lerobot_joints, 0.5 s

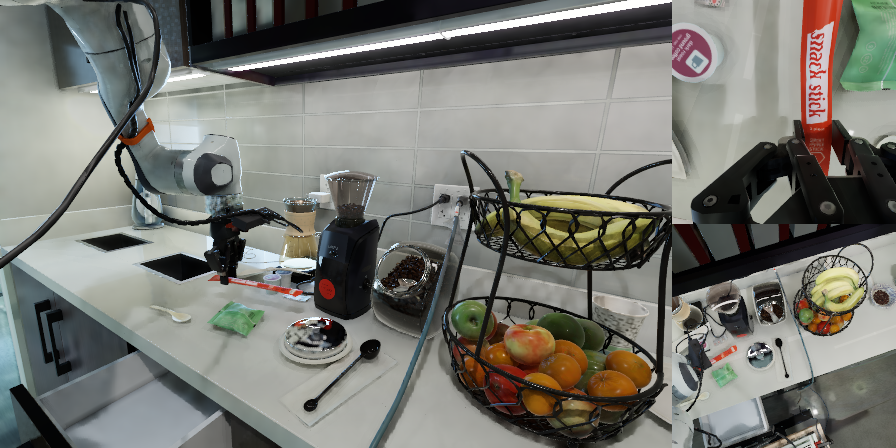R joints 17 21 -1 -124 1 145 -88, 551 152 77, 1 1 -100, -98 -21 -1, 29. Camera 13 -479 402, 84 49 -22, 51 -86 3
{"j1.pos": 16.8, "j2.pos": 20.5, "j3.pos": -1.4, "j4.pos": -123.6, "j5.pos": 0.9, "j6.pos": 145.4, "j7.pos": -88.0, "grip.pos": 33}

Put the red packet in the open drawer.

{"j1.pos": 17.0, "j2.pos": 19.2, "j3.pos": -1.7, "j4.pos": -124.4, "j5.pos": 0.6, "j6.pos": 143.9, "j7.pos": -87.8, "grip.pos": 0}
